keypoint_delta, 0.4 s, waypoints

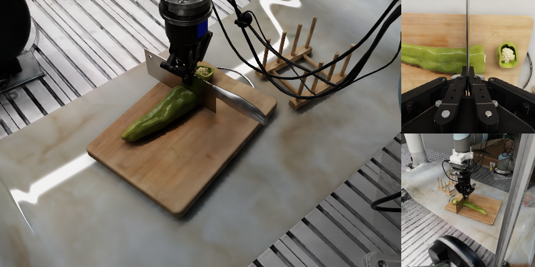R -16 626 605, 1 100 0, 59 0 81, 3. Camera 712, 1 80 60, 100 -1 0

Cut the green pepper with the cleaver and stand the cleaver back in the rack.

R528505538470488460464497452
